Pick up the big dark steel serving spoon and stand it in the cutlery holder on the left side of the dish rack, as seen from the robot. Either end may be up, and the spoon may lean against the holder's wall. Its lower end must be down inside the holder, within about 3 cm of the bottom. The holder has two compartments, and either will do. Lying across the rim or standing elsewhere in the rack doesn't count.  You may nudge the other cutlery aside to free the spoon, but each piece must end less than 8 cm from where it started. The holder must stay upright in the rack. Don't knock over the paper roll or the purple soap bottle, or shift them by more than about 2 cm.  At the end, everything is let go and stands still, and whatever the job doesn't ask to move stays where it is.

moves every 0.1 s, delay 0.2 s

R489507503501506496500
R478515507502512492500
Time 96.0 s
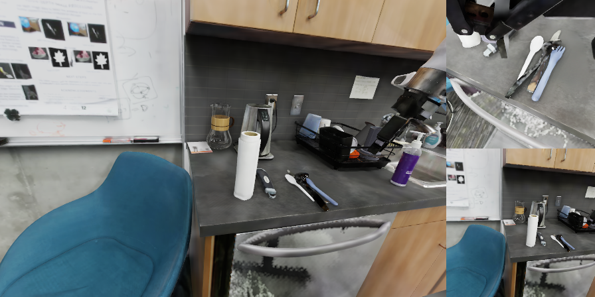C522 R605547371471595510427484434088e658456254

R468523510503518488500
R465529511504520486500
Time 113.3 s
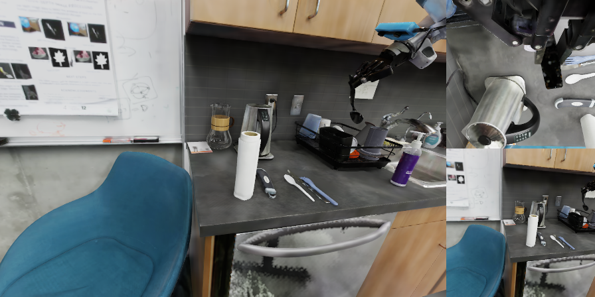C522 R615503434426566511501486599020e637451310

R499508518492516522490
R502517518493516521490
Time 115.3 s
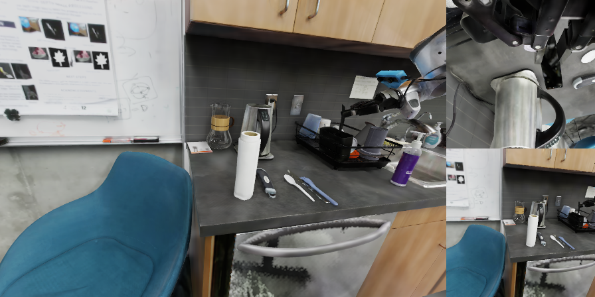C522 R619532439413545520522501597020e640456321

R504504509502502502490
R503503509502502502490
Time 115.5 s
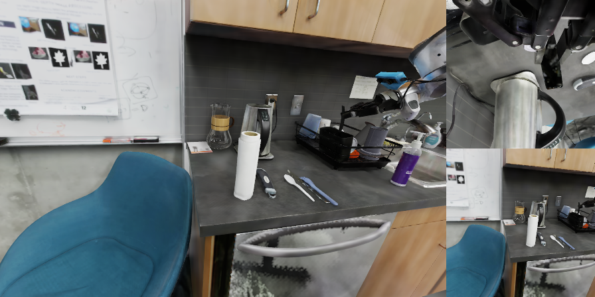C522 R619533439413546520522500598020e640457321

R503502509502502502490
R503502509502502502490
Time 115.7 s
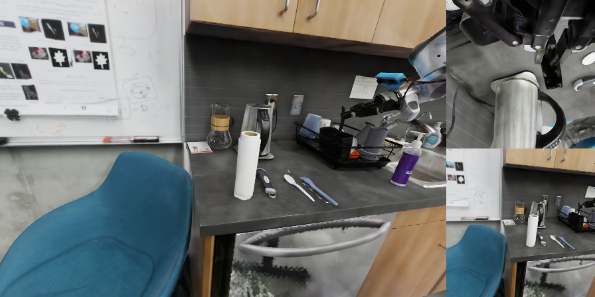C522 R620533439413545520522500597020e640457321

R503502507
R502502506
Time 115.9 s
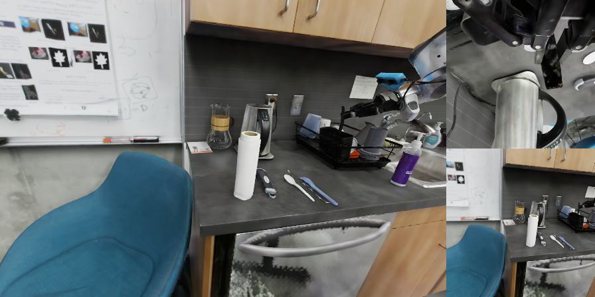C522 R620533439413544521523500597020e640457321

R501501504
R500500503
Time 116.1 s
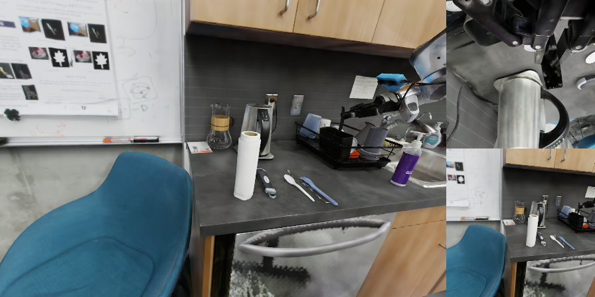C522 R620534440413543522524499597020e640457322

R500499502
R499498502
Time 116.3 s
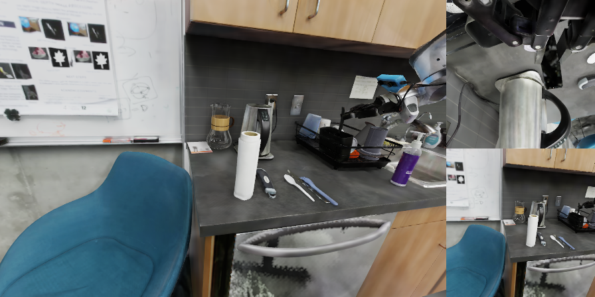C522 R620534440413543522524499597020e640457322

R499498502
R499499502
hold
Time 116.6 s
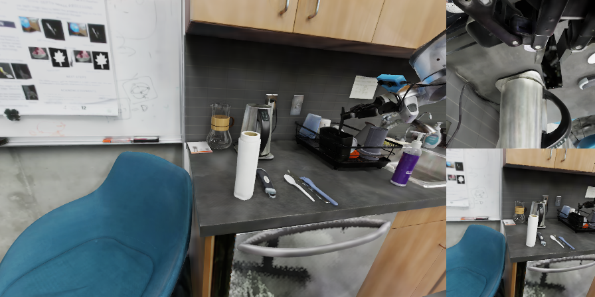C522 R621534441413543522524499597020e640457322

hold
hold
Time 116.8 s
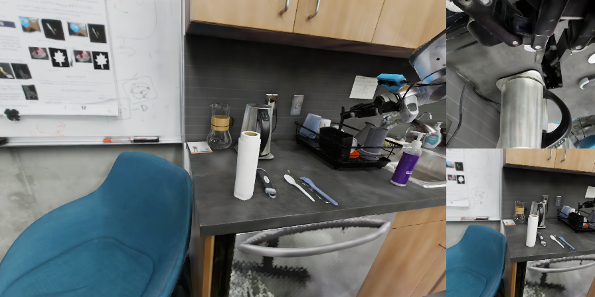C522 R620534441413543522524499597020e640457322

hold
hold
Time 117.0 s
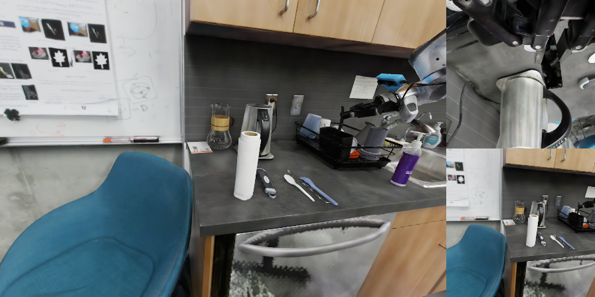C522 R620534441413543522524499597020e640457322

hold
hold
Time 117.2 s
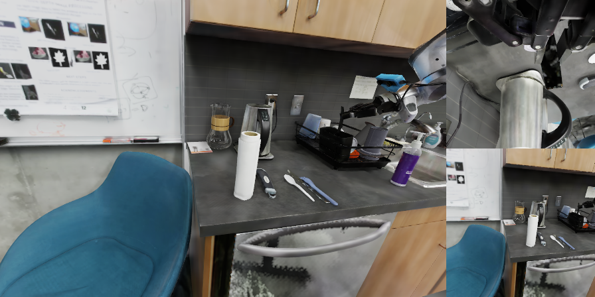C522 R620534441413543522524499597020e640458323

hold
R501500499499500500522
R500500499499500500522
R500500499499500500522
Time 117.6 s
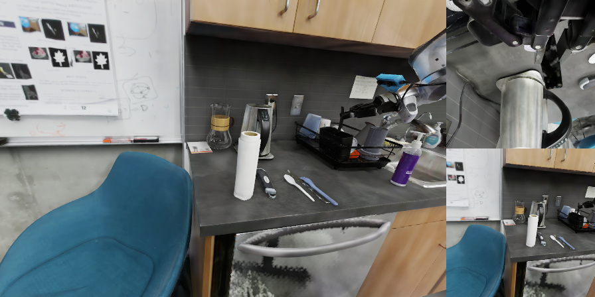C522 R620534441413543522524499597024e640458323

R500500499499500500514
R500500499499500500506
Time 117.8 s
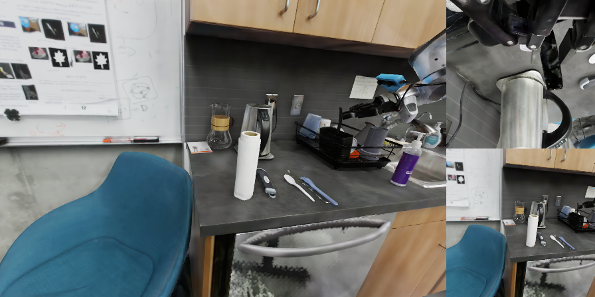C522 R620534441413543522524499597036e640458323

hold
hold
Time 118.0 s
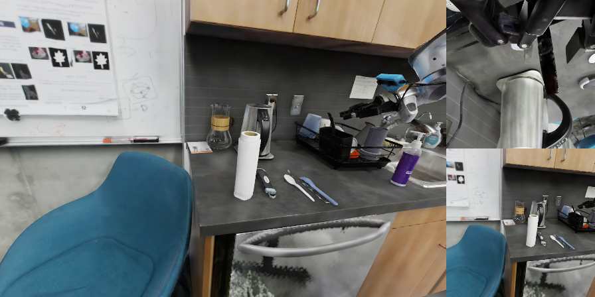C522 R620534441413543522524499597042e640458323

hold
hold
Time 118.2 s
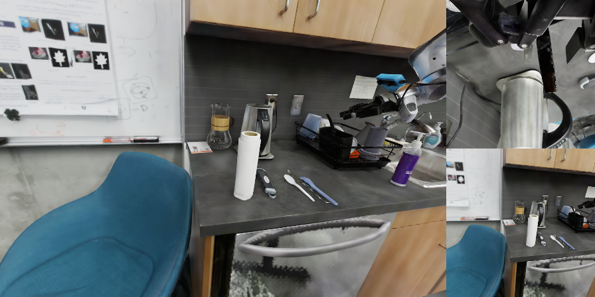C522 R620534441413543522524500597042e640458323

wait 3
R506494497
R512488495
R524475492500499499528
R533463489500499500528
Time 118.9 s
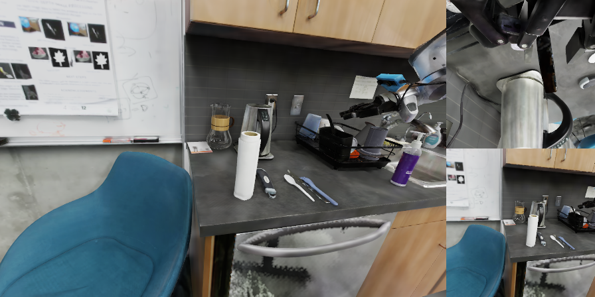C522 R621533441413544522525500597042e640458322

R541453486500499500540
R546448484500500501535
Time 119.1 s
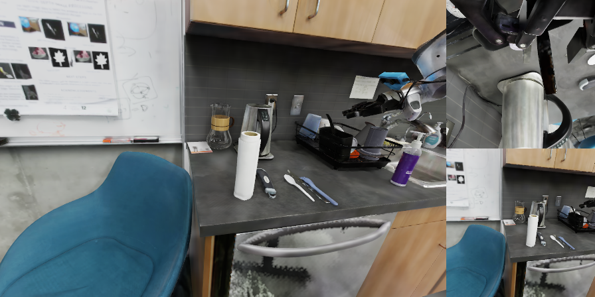C522 R625530441413545522524500597053e641457322

R533461486500500501526
R518477490500500501517
